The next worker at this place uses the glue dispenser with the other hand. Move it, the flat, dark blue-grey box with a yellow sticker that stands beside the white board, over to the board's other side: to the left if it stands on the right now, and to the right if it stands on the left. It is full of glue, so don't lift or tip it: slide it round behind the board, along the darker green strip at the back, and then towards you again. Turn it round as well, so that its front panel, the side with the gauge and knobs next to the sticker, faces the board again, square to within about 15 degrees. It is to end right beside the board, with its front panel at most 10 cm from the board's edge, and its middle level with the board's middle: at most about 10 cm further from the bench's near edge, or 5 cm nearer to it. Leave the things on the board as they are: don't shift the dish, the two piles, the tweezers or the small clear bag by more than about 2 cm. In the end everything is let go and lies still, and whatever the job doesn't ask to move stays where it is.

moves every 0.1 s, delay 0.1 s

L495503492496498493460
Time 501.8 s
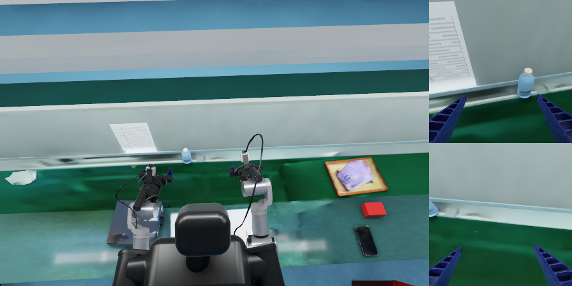C556 R534807419485560579598499520104e550794311 L427803415512525596599501488103e420801284

L490506484492495486460
L486506480491493484460
L487505480491493484460e484498489
L486505480492493484460e477497488
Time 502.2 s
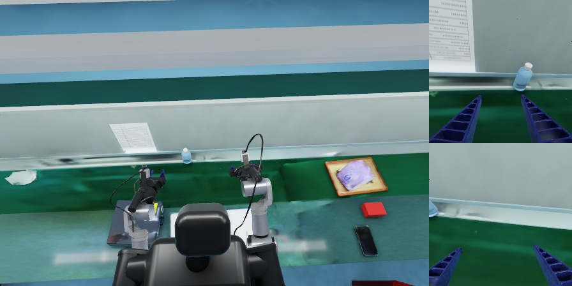C556 R534807419485560579598499520104e550794311 L423805408510533594598480496050e421801281

L487506479492494487460
L486506479491493486474
L486504480491492485492e487497490
L486504479492491485500e482495488
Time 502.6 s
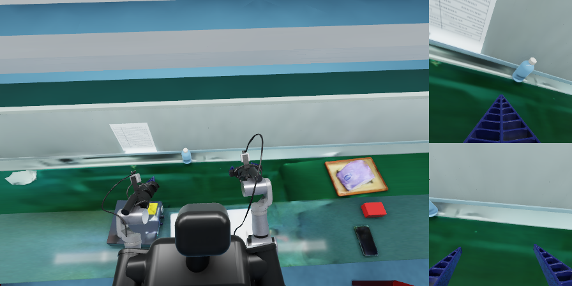C556 R534807419485560579598499520104e550794311 L418807401510542590592461508000e417800278

L486505478492491486500
L485505478491491486500
L485504479492490486500e487495489
L485504479492489486500e484494487
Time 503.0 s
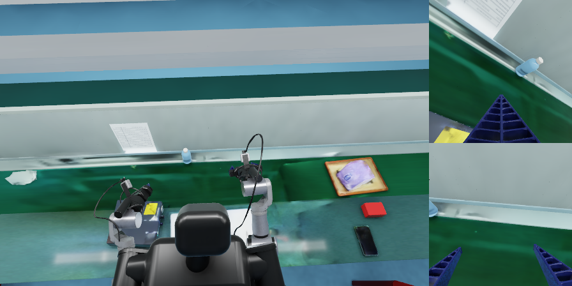C556 R534807419485560579598499520104e550794311 L413810392508551586579444526000e412799274

L485506477491490487500
L485504478492490487500
L485504478492489487500
L485505478492488487500e490495488
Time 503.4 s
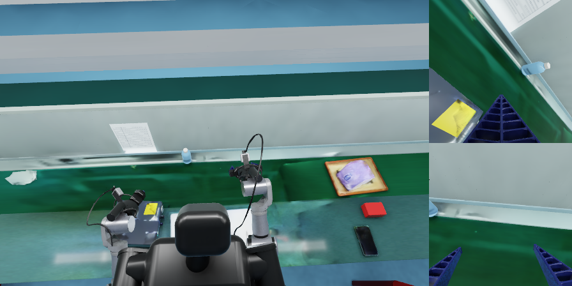C556 R534807419485560579598499520104e550794311 L406812381507560579557432547000e408797269

L485504478492488488500e488493487
L484505477492488489500
L485504478493487488500
L486505478492486488500
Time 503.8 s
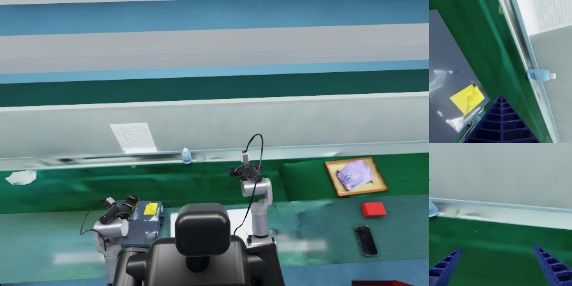C556 R534807419485560579598499520104e550794311 L400814372505568573534430563000e405796265

L486505478492486489500e493495490
L487505479493487489500e491494488
L485506478492487490500
L486506478492485490500
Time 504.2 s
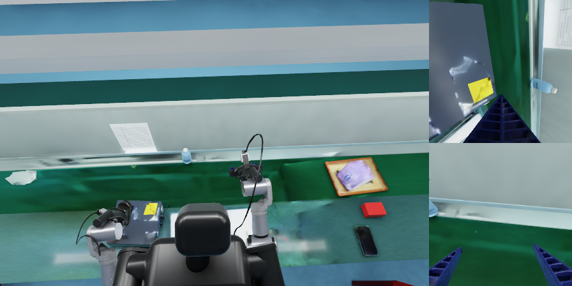C556 R534807419485560579598499520104e550794311 L395816363503575566507434575000e404794262

L486506479493485490500
L488507479493485490500e492492486
L487507479493485491500e488490485
L487508479493485492500
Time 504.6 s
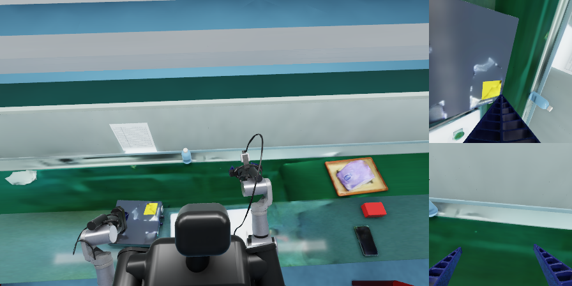C556 R534807419485560579598499520104e550794311 L390819354501581558480443580000e403793259

L487508479493484491500
L488508479493484492500e492492489
L488508480493484492500e488489487
L489509480493485493500
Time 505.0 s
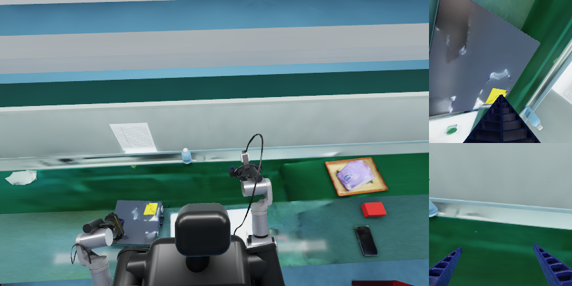C556 R534807419485560579598499520104e550794311 L385822345499587550454455577000e401790255

L489510480493484493500
L489510481493483493500e493492491
L489509482493482494500e489488489
L489510482493483495500
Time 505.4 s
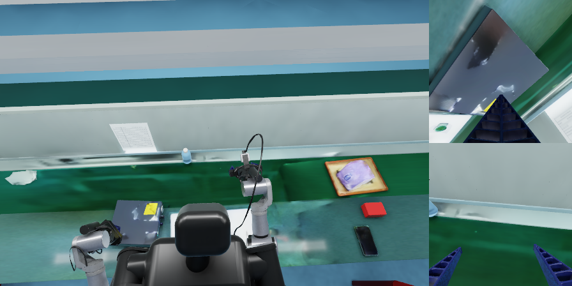C556 R534807419485560579598499520104e550794311 L380825338498591541432469566000e399788251

L490510482493483495500
L490510483493482495500e493491493
L491509485494483495500e489488491
L492510483494484496500
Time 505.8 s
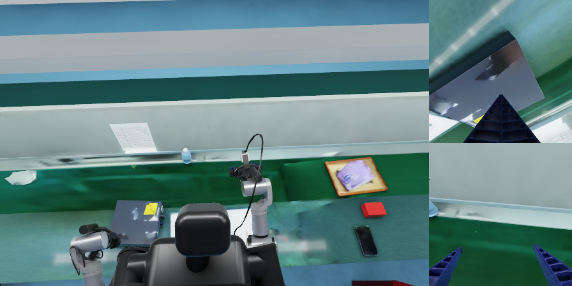C556 R534807419485560579598499520104e550794311 L376829330495595531415480548000e397785249

L493510484494482496500
L493511485493482496500e493493497
L493509488494483497500e488489496
L496506491496490499500
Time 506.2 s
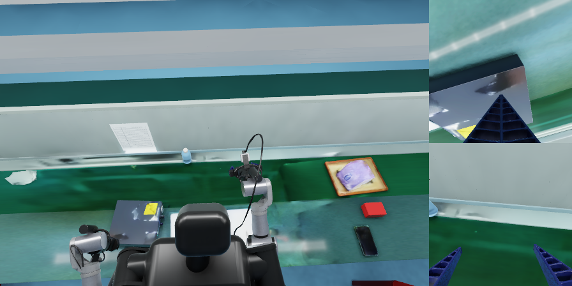C556 R534807419485560579598499520104e550794311 L374833325495597522405488528000e395783248

L497505493497491499500
L496506492496489499500e490490496
L496506494497490499500e487486495
L497504494497495500500
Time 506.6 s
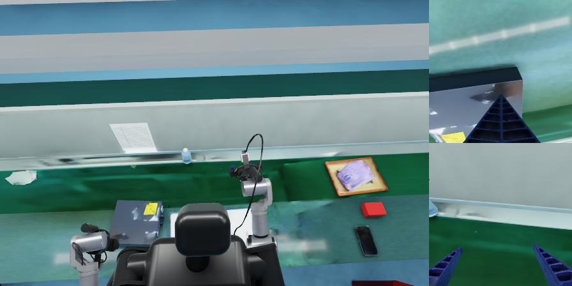C556 R534807419485560579598499520104e550794311 L371835321493599515401492510000e391780247

L499504495498494499500
L498504495497491499500e491491499
L497505494497490499500e488488499
L496505493497492500500
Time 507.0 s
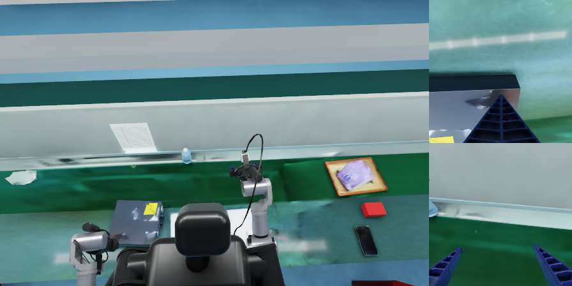C556 R534807419485560579598499520104e550794311 L370837319493599511400493498000e389777246

L499503496498496500500
hold
hold
hold
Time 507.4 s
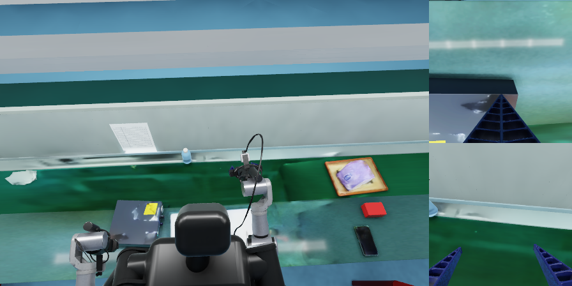C556 R534807419485560579598499520104e550794311 L370838318492599508400493493000e387776246

hold
L496512502500502500500
L493523504500503500500
L492528503500503499500
L493528504500504499500e499502504
L492529503500504500500e499503505
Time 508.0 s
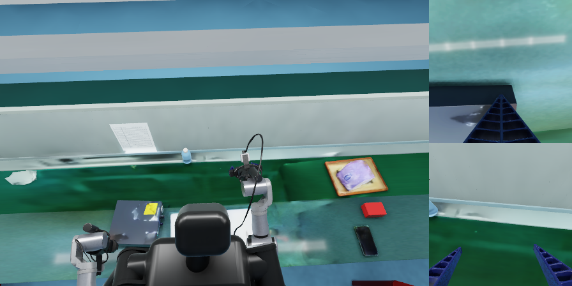C556 R534807419485560579598499520104e550794311 L367846320493599509400493498000e388777247

L492528503500504500500
L496518505
L500508507
L501501509
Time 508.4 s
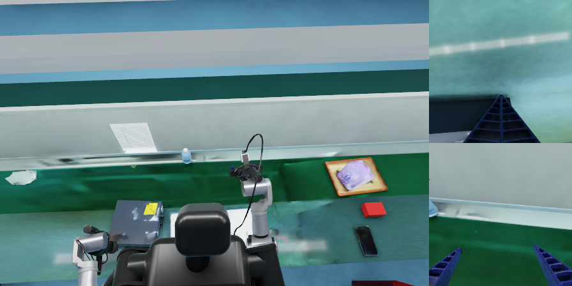C556 R534807419485560579598499520104e550794311 L364855321493599509400493503000e387778249

L500498508
L500496509
L501494511
L499492516501502500500
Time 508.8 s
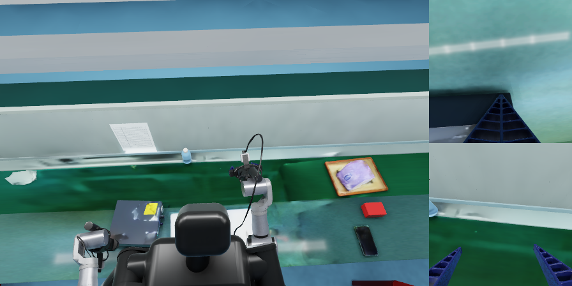C556 R534807419485560579598499520104e550794311 L365855323493599508400493502000e386779253

L498490521502504500500
L499491521502505500500
L499491520502506500500
L499492520502505499500
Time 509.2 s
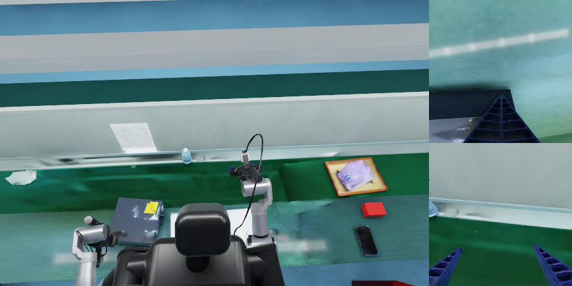C556 R534807419485560579598499520104e550794311 L363852328493600507401493507000e383779257

L499492521503505499500
L499492521503505500500
L500492521502505500500
L501491521502505499500
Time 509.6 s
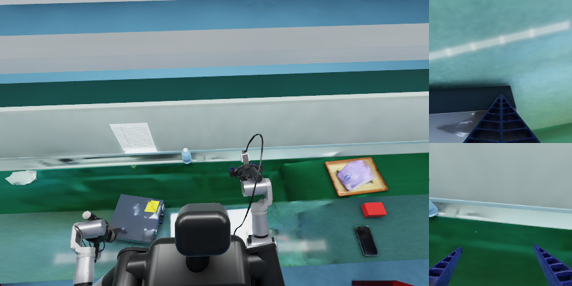C556 R534807419485560579598499520104e550794311 L361850333493600507401492514000e381778262

L501491521503505499500
L499502506503503499500
L499512492
L499519490
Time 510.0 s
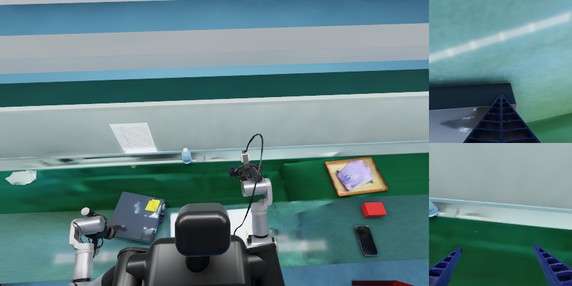C556 R534807419485560579598499520104e550794311 L361850336494599510402493519000e380777264

L499521492
L502511503
L504501509
L503494513
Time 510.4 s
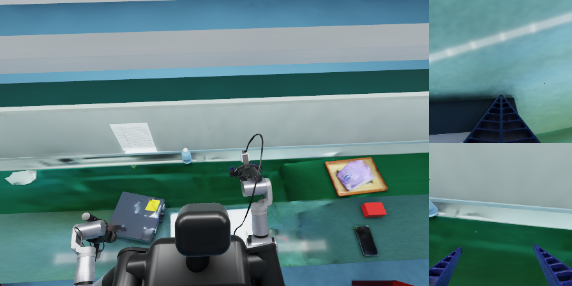C556 R534807419485560579598499520104e550794311 L361855335495599510402493519000e381779263

L502494511
L501492515501502500500
L500489520502504500500
L501490521502505500500
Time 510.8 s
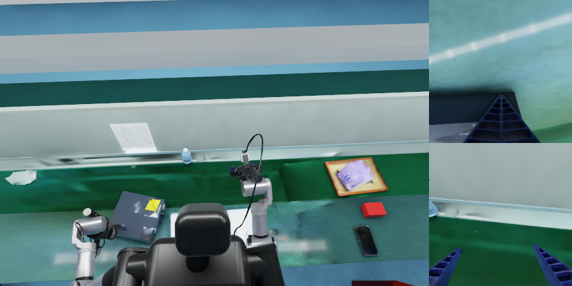C556 R534807419485560579598499520104e550794311 L361854338495600508402493520000e380779267

L502492519502505499500e500502514
L502492519502505499500e500502514
L502491521503504499500
L502491521503505499500
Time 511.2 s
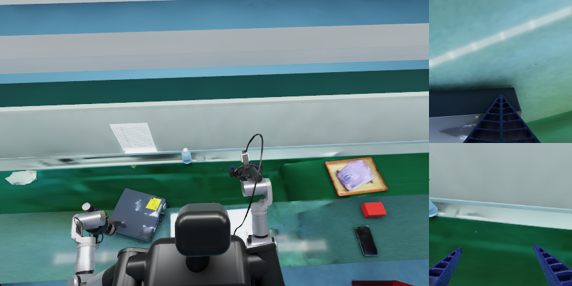C556 R534807419485560579598499520104e550794311 L360851343495600508404493526000e379778272

L503492520502505499500
L504492520502505499500
L504491521503505499500
L501502507503503499500
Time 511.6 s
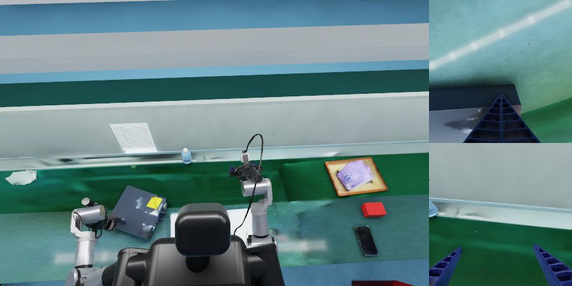C556 R534807419485560579598499520104e550794311 L359849348496600508406493533000e378777276

L498512493
L499519490
L499520493
L502511503
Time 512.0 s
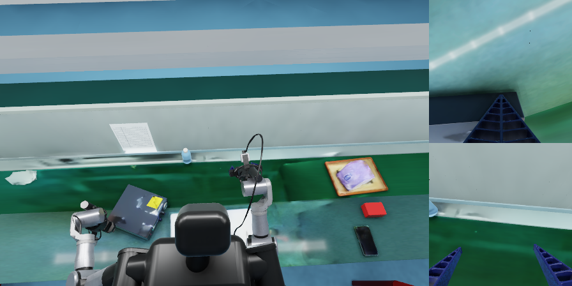C556 R534807419485560579598499520104e550794311 L359853347496599511406493534000e379778275

L505502509
L506495513
L505494511
L505492514501502500500
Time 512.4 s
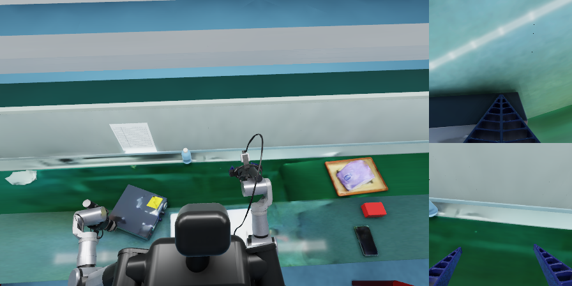C556 R534807419485560579598499520104e550794311 L359855349496599509406493534000e379779278

L504489519502504499500
L504490520502505499500
L504491520502505499500
L505492520502505499500
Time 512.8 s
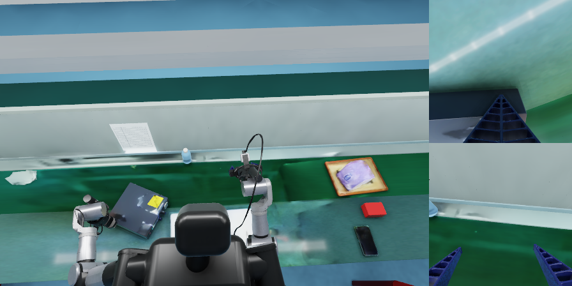C556 R534807419485560579598499520104e550794311 L359852353496600508408493539000e378778282

L506491521503505499500
L506491520503505499500
L506492519502505499500
L506492520502505499500
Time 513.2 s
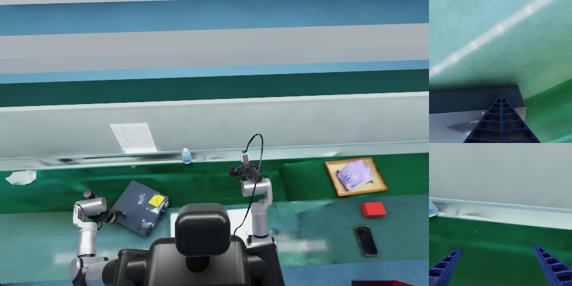C556 R534807419485560579598499520104e550794311 L359850358496600509411493544000e378776287

L507492520502505499500
L502501507502503498500
L496511494503501498500
L496519492
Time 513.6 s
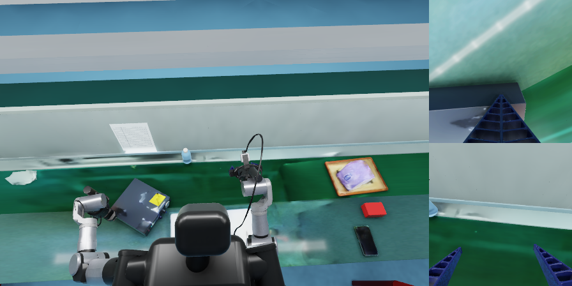C556 R534807419485560579598499520104e550794311 L360849362497600509413493549000e378775290

L499522493
L503511502
L506501507
L507495512
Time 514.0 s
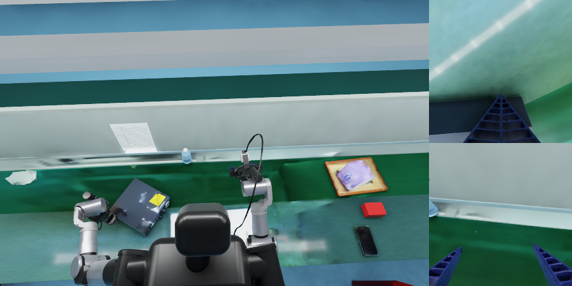C556 R534807419485560579598499520104e550794311 L359855360498599511413493548000e379777288

L508495510
L507493513500502500500
L508491518501505499500
L509490521502506499500
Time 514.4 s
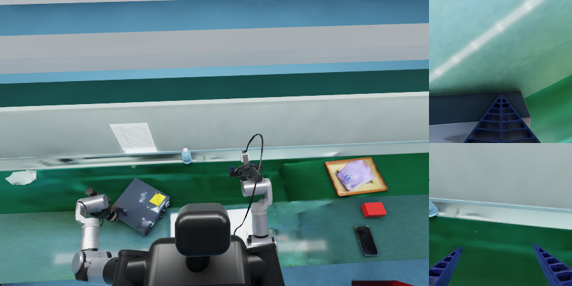C556 R534807419485560579598499520104e550794311 L360854362497600509413493549000e379777291

L508491519502505499500
L508492519502505499500
L508492519502505498500
L508492519502505498500
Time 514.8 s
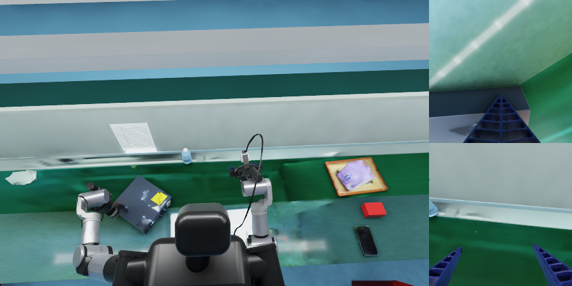C556 R534807419485560579598499520104e550794311 L361851368498600509417493556000e380775297

L509492519502505499500
L510492520503505499500
L511492519503504498500
L510493516502503498500
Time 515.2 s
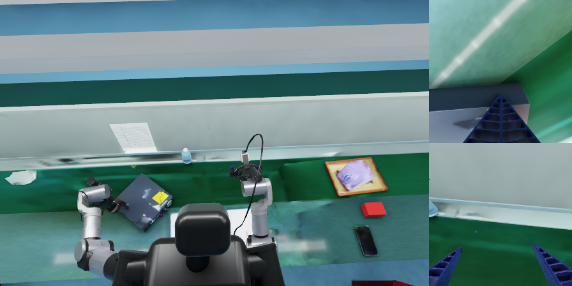C556 R534807419485560579598499520104e550794311 L362849373498600509421493560000e380773302

L507495510502502499500
L504496504
L502497501
L499497499
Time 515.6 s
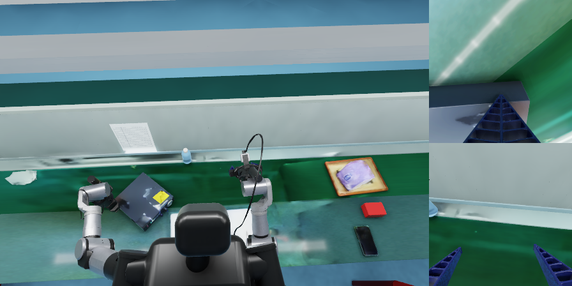C556 R534807419485560579598499520104e550794311 L363848374499599510422493562000e380773303

L497498497
L497499497e501503498
Le503503500
L502500500
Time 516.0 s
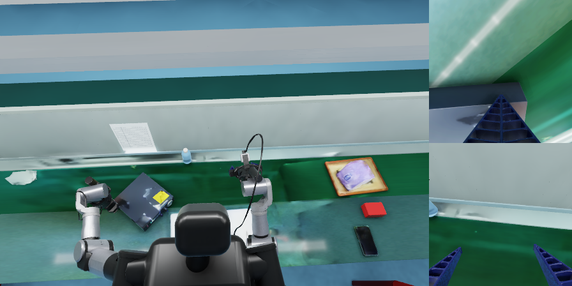C556 R534807419485560579598499520104e550794311 L361847373499599511422492562000e380773302

hold
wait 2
L495513502
L489525503501500501500
L489524506501499502500
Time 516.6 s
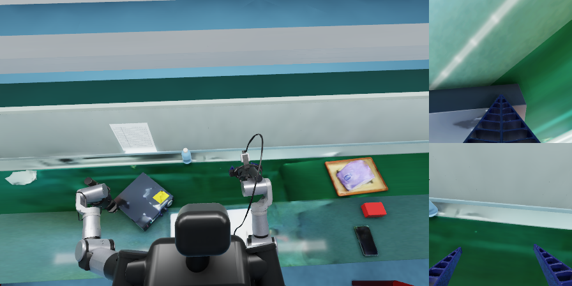C556 R534807419485560579598499520104e550794311 L360850374499599512422492562000e381773303

L492516509
L498506510
L503500507
L506495509
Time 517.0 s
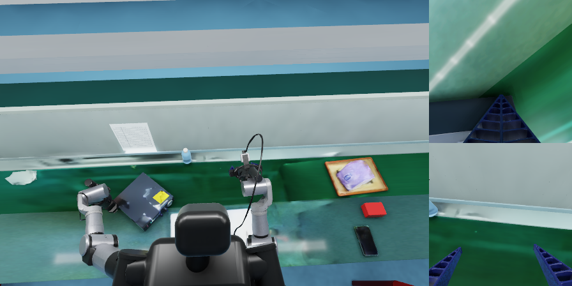C556 R534807419485560579598499520104e550794311 L358855377498599513422490562000e383773307

L508493509
L509492513503502501500
L510490517505504501500
L510491518505504501500
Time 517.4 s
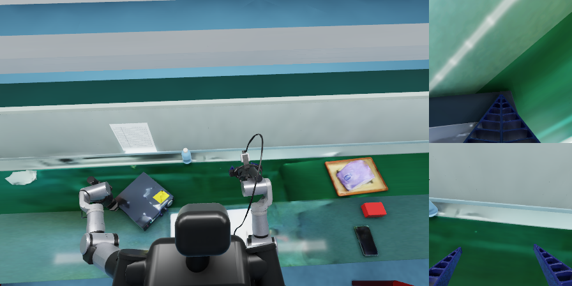C556 R534807419485560579598499520104e550794311 L358853379495599513423488562000e384773308

L510492518505505501500
L511493519505505501500
L512492519505505501500
L513492519505505501500
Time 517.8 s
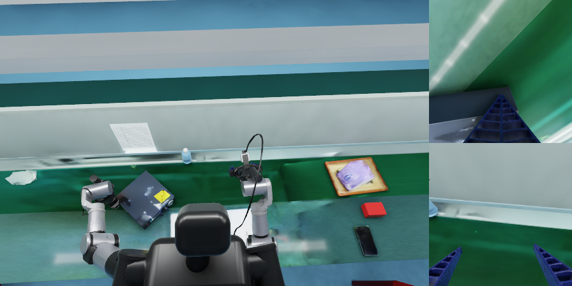C556 R534807419485560579598499520104e550794311 L359852383493598517427483566000e384773308

L513492519506505501500
L513492519506505501500
L513492517505505501500
L513493517505506500500
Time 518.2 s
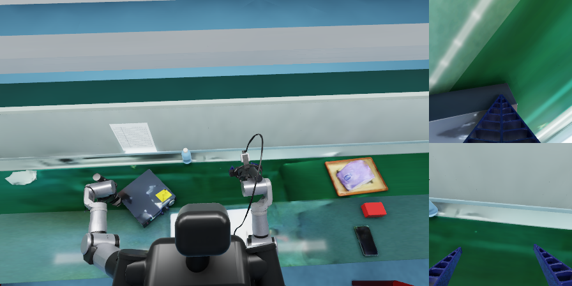C556 R534807419485560579598499520104e550794311 L361849388490597522431478569000e384774308

L513492517505506500500
L505503508504503499500
L496513498502502499500
L496520495
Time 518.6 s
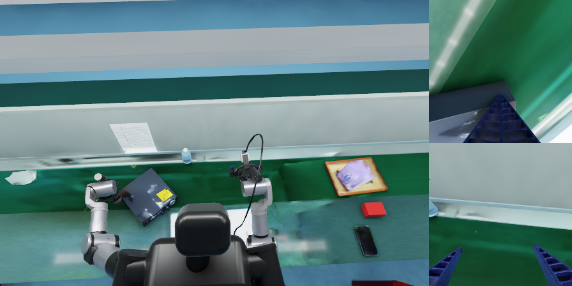C556 R534807419485560579598499520104e550794311 L362849390491596527436474572000e384774308

L497522495
L504512502
L508501506
L510493510
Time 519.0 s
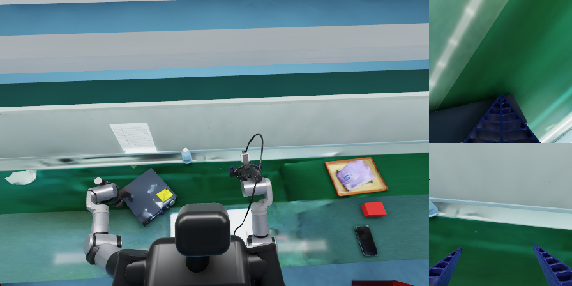C556 R534807419485560579598499520104e550794311 L362856390491596526435474572000e386776308

L510492509
L512490513503502500500
L513489517505505500500
L514490518505506500500
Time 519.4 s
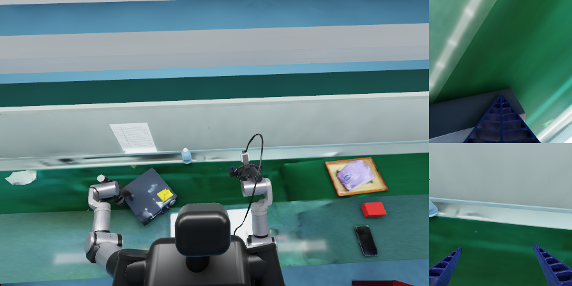C556 R534807419485560579598499520104e550794311 L364853392490596526437473572000e386775309

L514491517505505501500
L515490519505506501500
L515491517505506500500
L515491517505506500500
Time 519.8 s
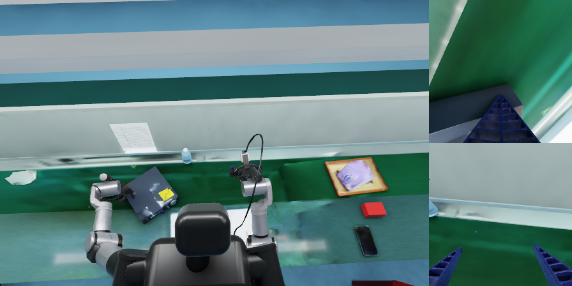C556 R534807419485560579598499520104e550794311 L366851396489594531442468575000e387775309

L516491517505506500500
L517492517505506500500
L518490518506506500500
L507501509504504499500
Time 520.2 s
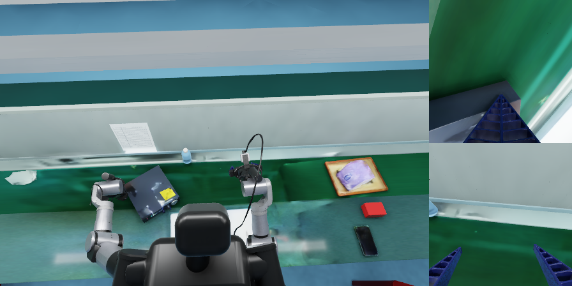C556 R534807419485560579598499520104e550794311 L368848400489593536448463577000e387776309

L495513498502502498500
L494521495
L495523496e509507502
L504511502e510506504
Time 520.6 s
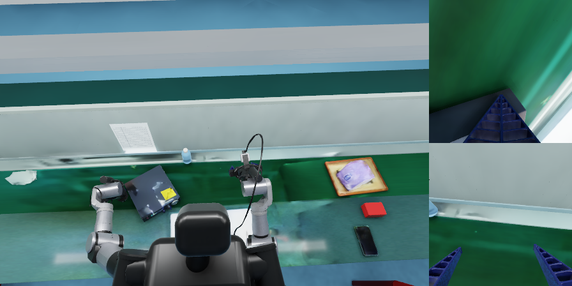C556 R534807419485560579598499520104e550794311 L367854400491592539451462578000e388777309

L509500506
L510492509
L511492508
L512491509502502500500
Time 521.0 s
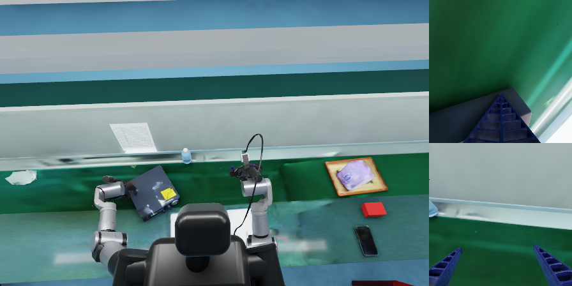C556 R534807419485560579598499520104e550794311 L369855401491592538449463578000e390778311

L514489514504505500500
L515489515505506500500
L516490515505505500500
L517490515505505500500
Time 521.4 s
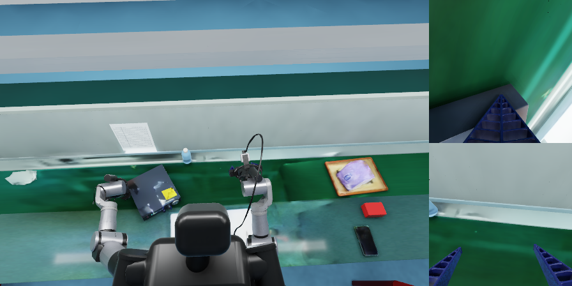C556 R534807419485560579598499520104e550794311 L372852404490591541454459579000e391778311

L517491515504506500500
L517492515504506500500
L518491515504506499500
L519491514504506499500
